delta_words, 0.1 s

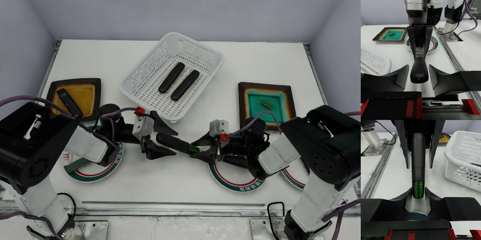R 49 656 242, -98 16 8, 8 0 100, 33. L -17 616 252, 100 6 -8, -8 0 -100, 59. Camera 707, 1 88 47, 100 -1 0

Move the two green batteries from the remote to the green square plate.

R right 2 up 4 away 1 tipright 2 close 33 L open 1
